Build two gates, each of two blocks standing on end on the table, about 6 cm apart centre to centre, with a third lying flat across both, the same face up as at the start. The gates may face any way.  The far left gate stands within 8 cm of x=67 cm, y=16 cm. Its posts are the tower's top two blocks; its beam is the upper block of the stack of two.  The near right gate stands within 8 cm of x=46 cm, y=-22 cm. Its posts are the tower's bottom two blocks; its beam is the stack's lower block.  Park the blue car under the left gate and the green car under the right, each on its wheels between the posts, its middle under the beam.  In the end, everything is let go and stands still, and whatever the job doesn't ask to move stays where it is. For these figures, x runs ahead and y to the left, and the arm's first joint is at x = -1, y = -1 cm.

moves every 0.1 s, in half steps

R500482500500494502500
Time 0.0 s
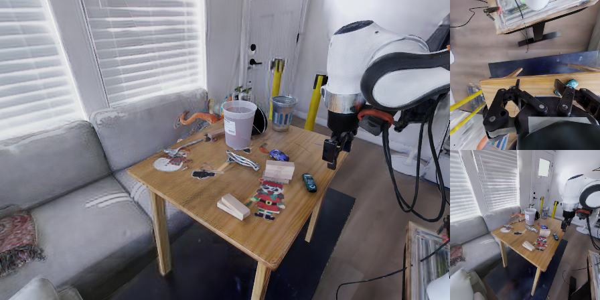C532 R580597392522597507431520430088e660500319

R498464500499488502500
R484454492498474507500
R469448485494462510500
R454458474493454512500
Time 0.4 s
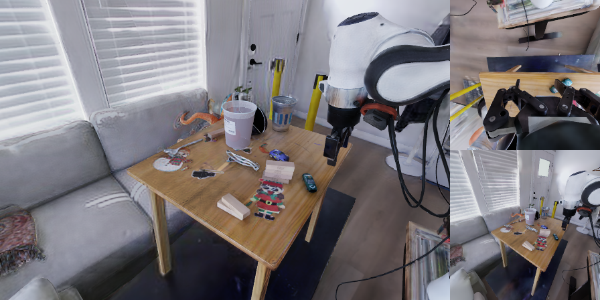C532 R577593391518598509440518422088e661500319

R447470468491450513500
R442482467489448513500
R439492470489448513500
R437500472487448514500
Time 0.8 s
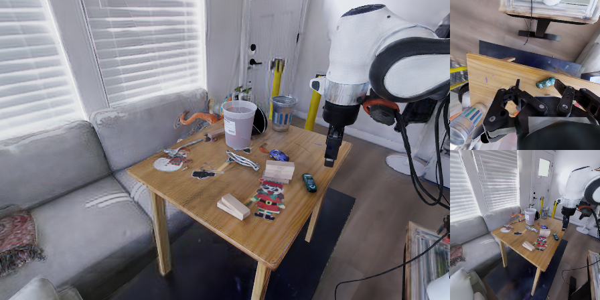C532 R569591386510599509461512409088e663500319

R438504474486450512500
R452506483490464509500
R457512486489466507500
R460514489489468507500
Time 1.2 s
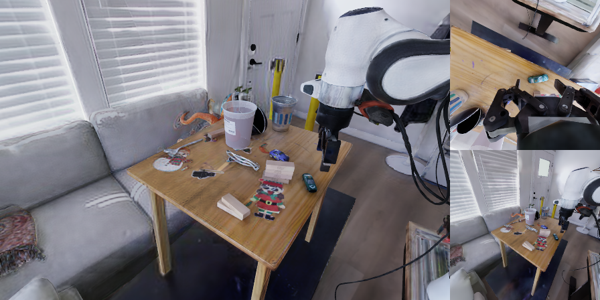C532 R563593383505600506480507402088e662500322

R462514489489468507500
R467510492491476504500
R476512496493482504500
R481512497495486503500
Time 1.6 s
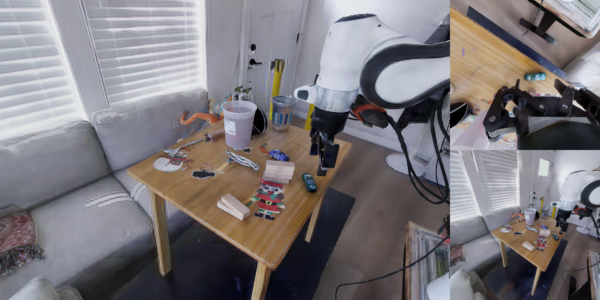C532 R560595382503600503491503400088e660499324

R485512500495488503500
R487514499495488503500
R489516497495488503500
R491516496495490503500
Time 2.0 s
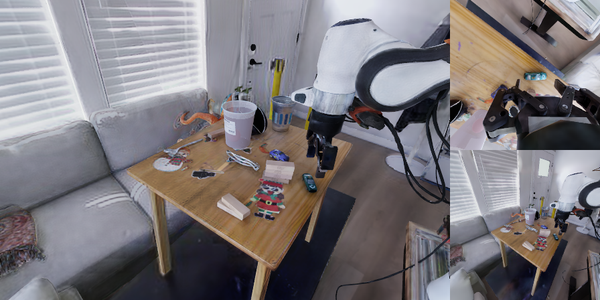C532 R559597382502600502496502400088e659499325

R493512496495492503500
R493506498497496503500
R495502497
R495500497
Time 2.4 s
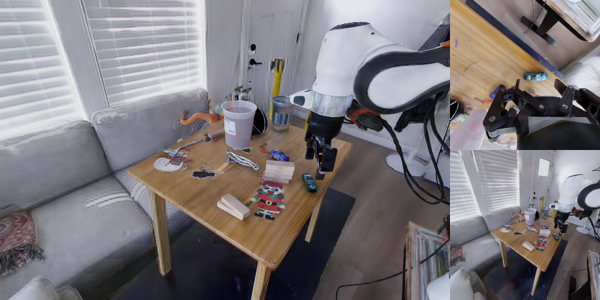C532 R559598382502600502498502400088e659499325

R495500497
R495500497
R495500497
hold
hold
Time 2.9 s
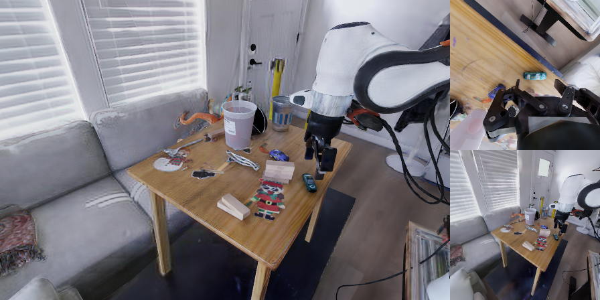C532 R558598382501600501499501400088e659499326

hold
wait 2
R500518498
R497534497
R499534496
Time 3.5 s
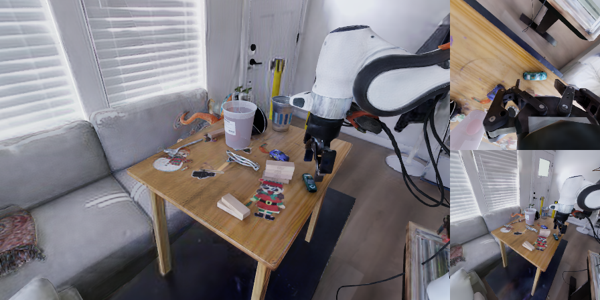C532 R558601382500600501499501400088e658499326

R499538496
R500534498498502500500
R500528498
R500524500
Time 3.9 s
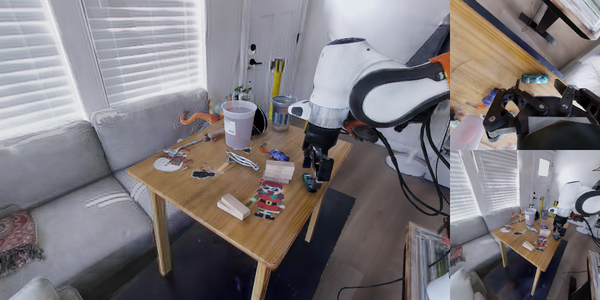C532 R558606381500600500498500400088e657499327

R500522500
R500520500
R500516500
R500516500
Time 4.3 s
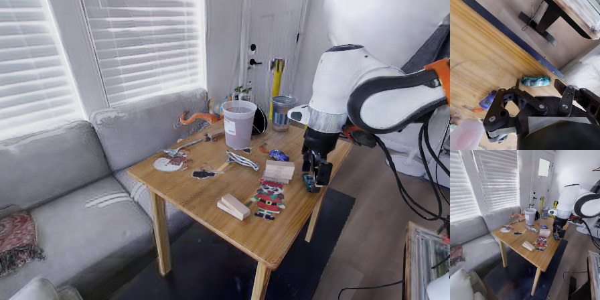C532 R558609381500600500498500400088e656499327

R500516500
R500512500
R500506500
R498502500
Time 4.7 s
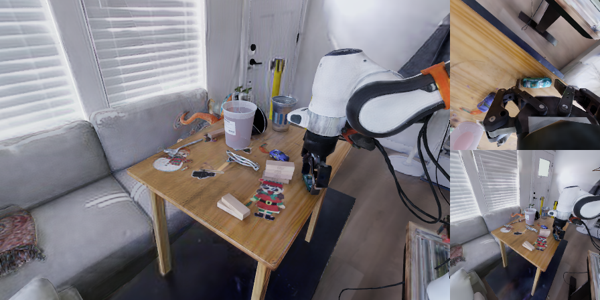C532 R558610381500600500498500400088e655499328

hold
hold
R500500500500500500460
R500500500500500500460
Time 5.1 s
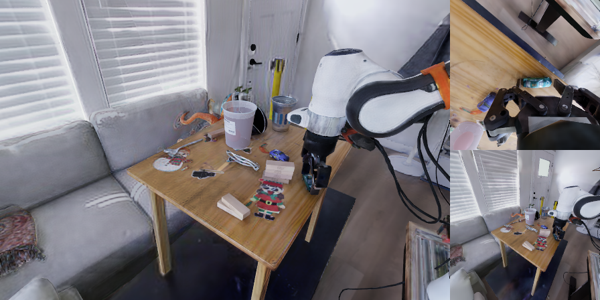C532 R558610381500600500498500400081e655499328

R500500502500500500460
R500500500500500500460
R500500500500500500460
R500500500500500500460
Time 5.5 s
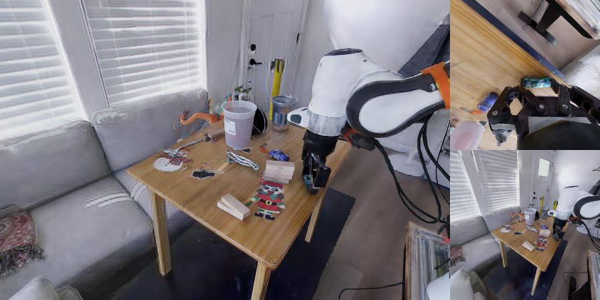C532 R558610381500600500498500400070e655499328

R500500500500500500460
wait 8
R500478500
R500456500500498500490
R514434530500488500490
R531416558500480498490
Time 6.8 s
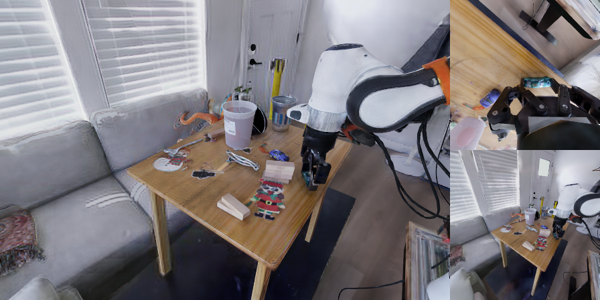C532 R557607383499600500501500400070e656499328

R545426581500476498490
R555442596501478498490
R558462599501478496490
R547476573503484495490
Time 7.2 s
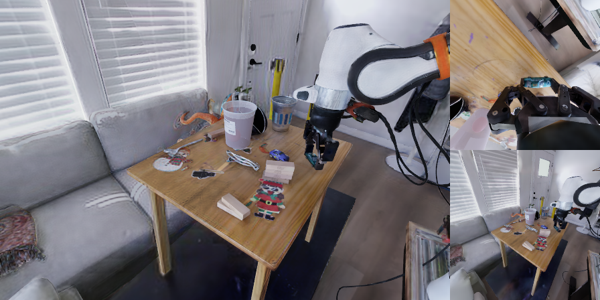C532 R563599395497600499512499401070e658499328

R545482571502482493490
R544486576502482493490
R549488589502480493490
R541490574502484493490
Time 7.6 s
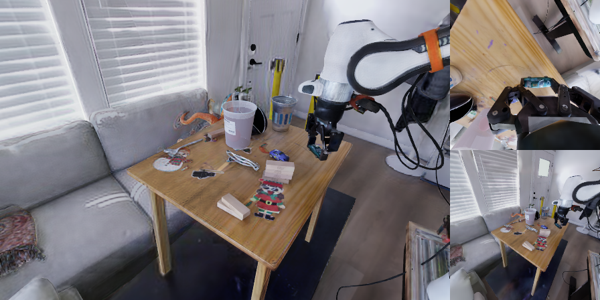C532 R568598405496600499520500402070e658499330

R542494578502484491490
R543496580502482491490
R543496582502482491490
R548498591502480491490
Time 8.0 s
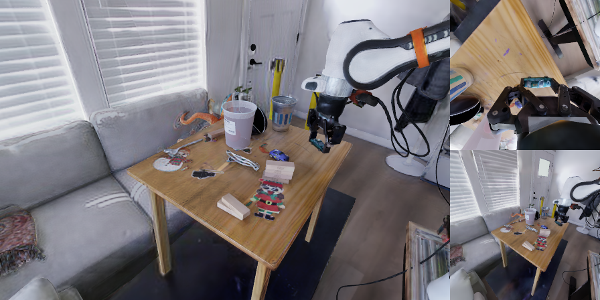C532 R573599415497600499529500404070e656499333

R549502595502480491490
R537500573500484494490
R533504568500486494490
R531508565500486494490
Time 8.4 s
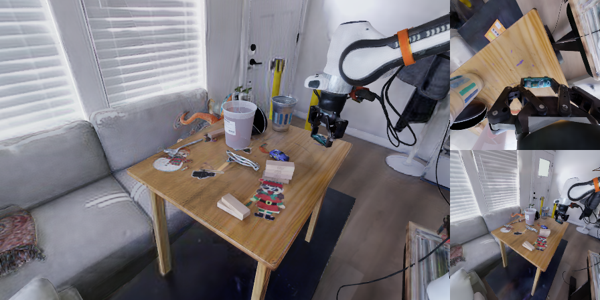C532 R579600425498600499536500407070e652499336

R527514557500488494490
R524520554501488496490
R514526540501492498490
R507528529501494498490
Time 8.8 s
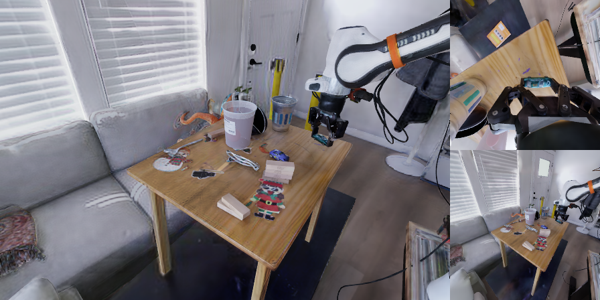C532 R582604431500600499541499409070e649499339

R502524518
R501522512
R502518510
R502518508
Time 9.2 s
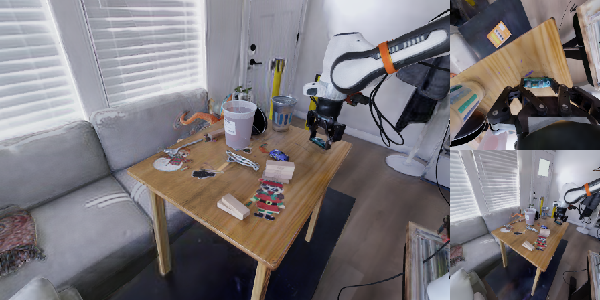C532 R582608432501600499542499409070e647500341

R503514505
R505514505
R505514505
R505510505
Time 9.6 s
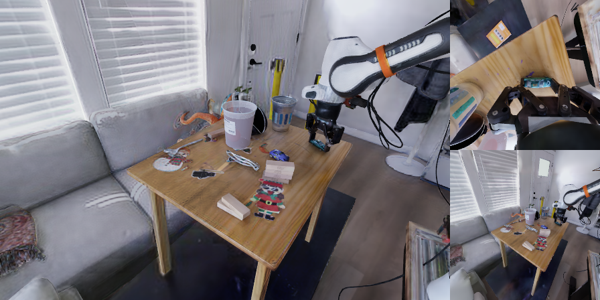C532 R582610432501600499542499409069e646500342

R505506505
R505502503
R505502503
R505502503
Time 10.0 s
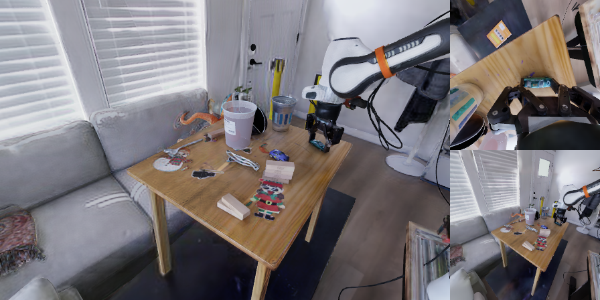C532 R582610433500600499542499409069e646500342

R504502501
hold
hold
hold
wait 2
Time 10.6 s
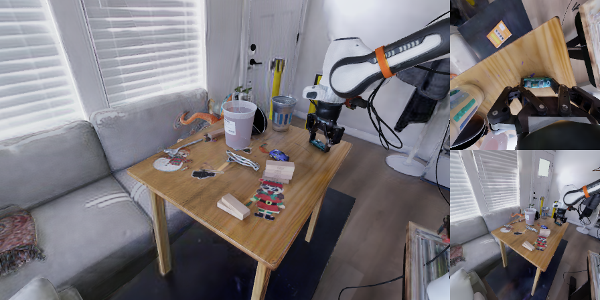C532 R582610433500600500542500409069e646500342

hold
hold
R501502498500498500519
R501502498500498500519
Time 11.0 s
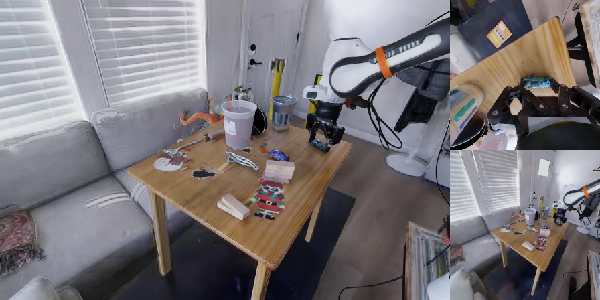C532 R582611433500600499543499410072e646500342

R501502498500498500519
R500498500500500500513
R497492503
R495490505
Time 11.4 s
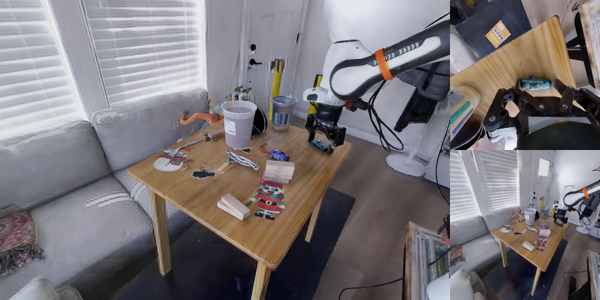C532 R583612432500600499543499410088e646500342

R495490505
R497490505
R497490503
R498494500
R500496498
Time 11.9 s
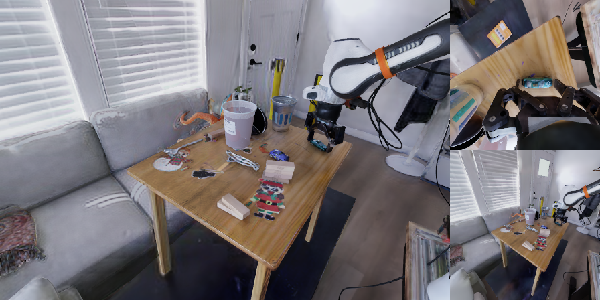C532 R582611433500600500543500410088e646500342

hold
R501500498
R501500498
R501482498
R501464498
R487436491500496500500
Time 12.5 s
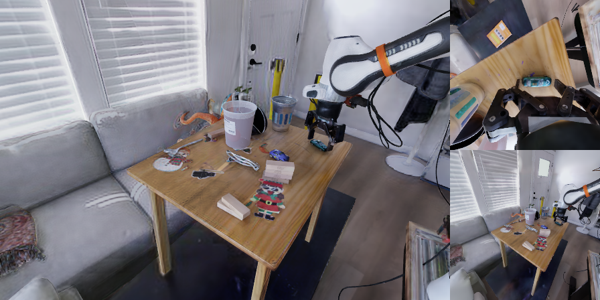C532 R582608433500600499543499410088e646500341

R473414484502490500500
R450422473502486500500
R434438467502484500500
R430460466501484498500
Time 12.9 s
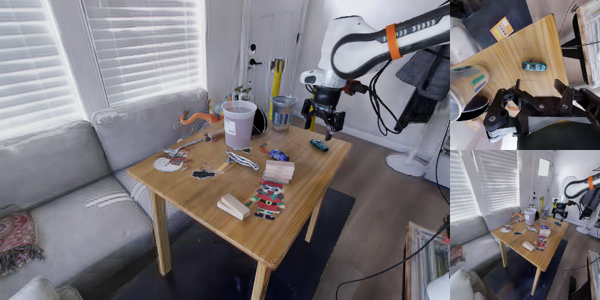C532 R575597429499600500549500413088e648499339

R423478464501484498500
R417486463501486496500
R417492465499488496500
R413498466499488496500
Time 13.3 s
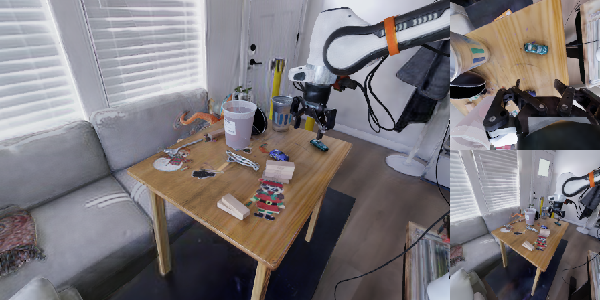C532 R564593422499600500557501418088e646499339

R409504467500488498500
R410508469500490498500
R417516471500490498500
R426522477500492498500
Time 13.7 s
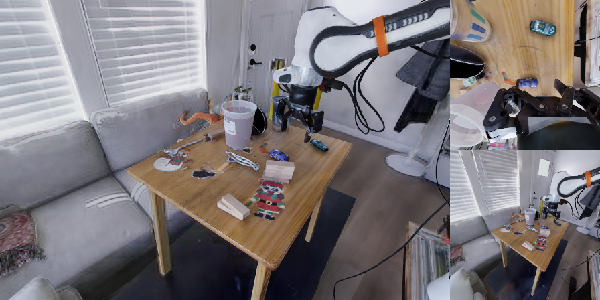C532 R552593416500600501562501422088e641500340

R438524484500494498500
R448524488500496498500
R455520493
R465524499500498500500
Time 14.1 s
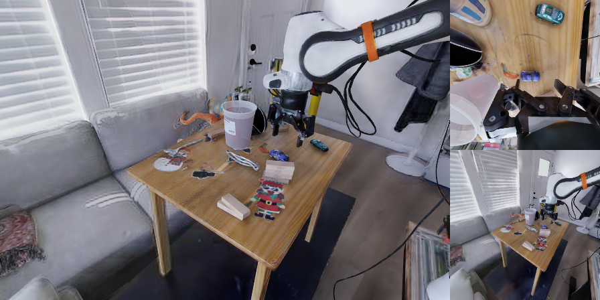C532 R546595413501600500565500424088e637501341

R474526502
R479528505
R481528507
R481530505500498502500
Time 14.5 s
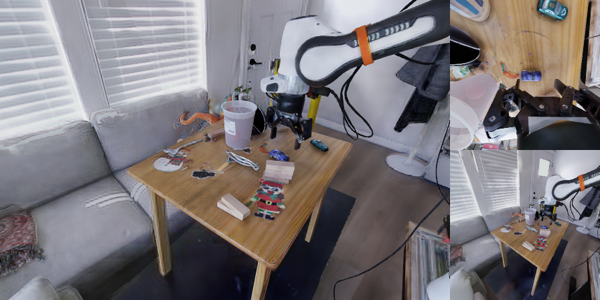C532 R545597413502600500566499425088e636501342

R481530505
R483524504
R484520504
R486516503
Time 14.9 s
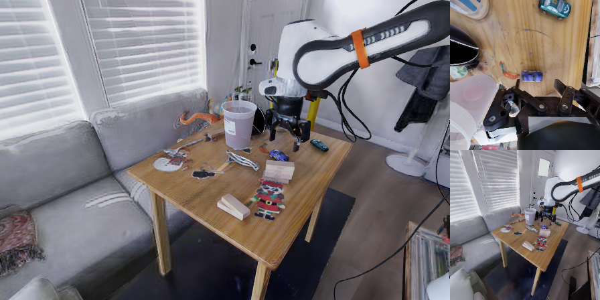C532 R545599413502600499566498425088e635501342

R486514503
R486512503
R486512503
R488512503
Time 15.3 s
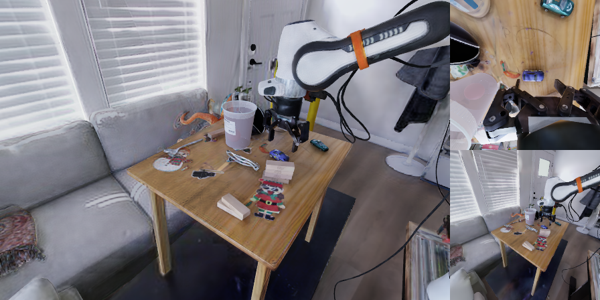C532 R544600413501600500566499425088e634501342

R494510501
R499506502
hold
hold
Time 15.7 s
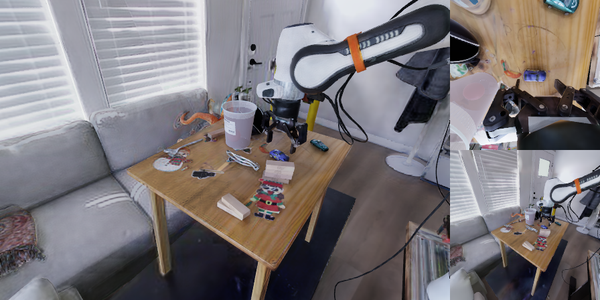C532 R543601414501600500566499425088e633502343

hold
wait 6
R502510501500504502500
R503522503500506502500
R505524503500506500500
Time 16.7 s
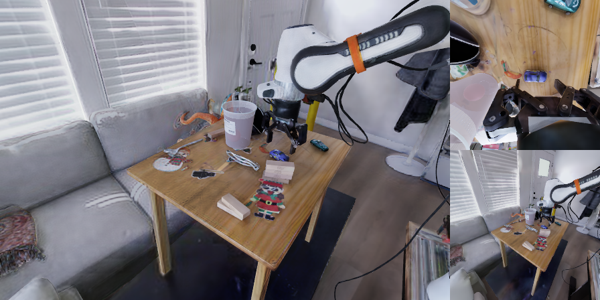C532 R543602414500600500566500425088e633502343

R504528501500506500500
R500530502
R499528502502506500500
R499528502
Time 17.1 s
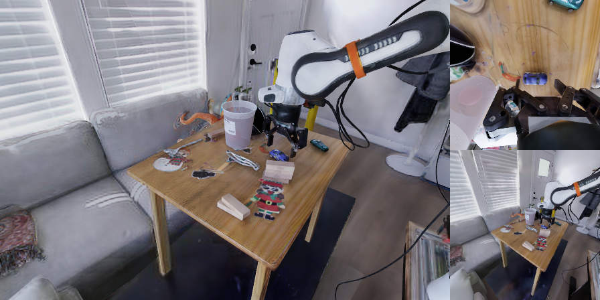C532 R544605414499600500566500424088e633502343

R499528502
R497528503
R497526503
R497526505
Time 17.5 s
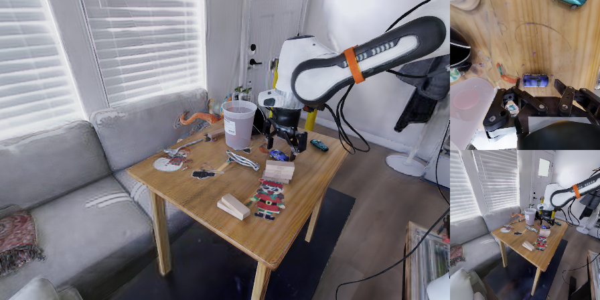C532 R544608414499600500565501424088e633502343

R497520503
R497514503
R497510503
R497508503
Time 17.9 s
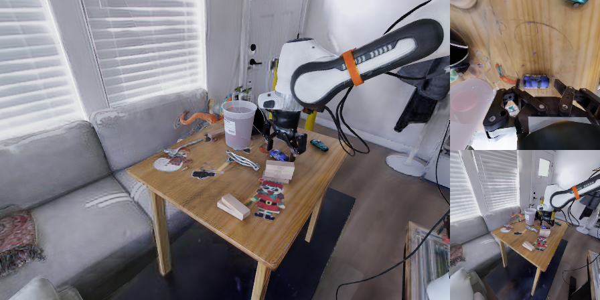C532 R544609414499600500565501424088e632502343

R497508503
R497508503
R497506503
R499502502
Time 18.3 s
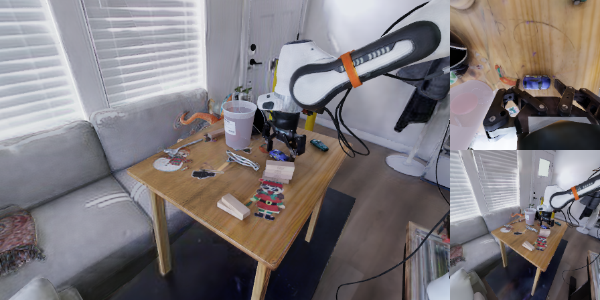C532 R544610414500600500564500423088e631502344

hold
R499498502
R499496502
R499496504
R501496504
R501498504
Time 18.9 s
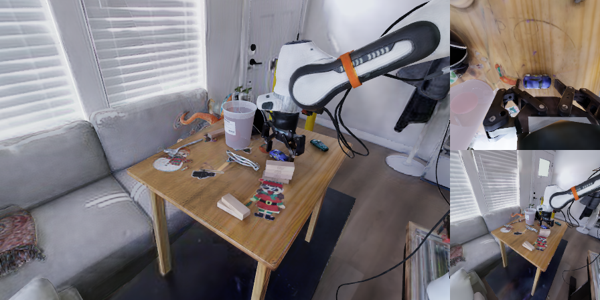C532 R543610414500600501564501423088e631502344

R503498503
hold
hold
hold
